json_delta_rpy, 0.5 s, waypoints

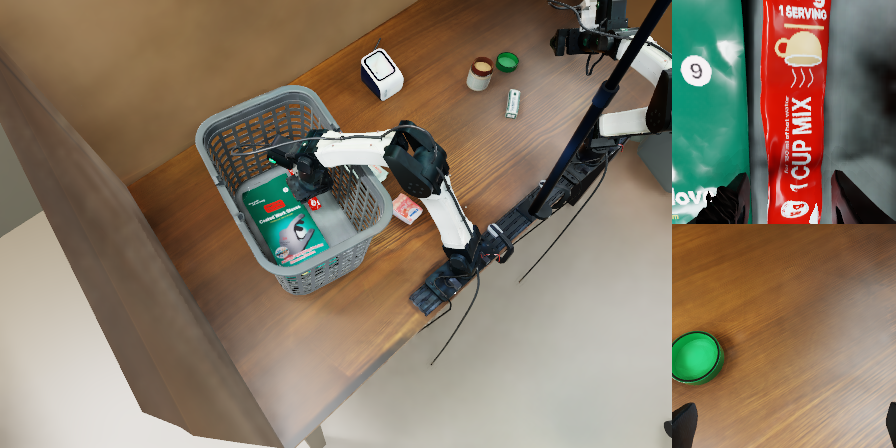R 253 -420 158, 62 -41 -66, -55 -83 0, 100. L 394 415 51, 18 -4 -98, -21 -98 0, 39. Camera -178 797 1194, 36 -30 -89, -65 -76 -1

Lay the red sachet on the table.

{"right": {"position": {"x": 0.0, "y": 0.1, "z": -0.1}, "rotation": {"roll": 0.1, "pitch": 0.1, "yaw": 0.0}, "grip": 1.00}, "left": {"position": {"x": -4.1, "y": -3.1, "z": -15.9}, "rotation": {"roll": -1.2, "pitch": 2.1, "yaw": -0.7}}}
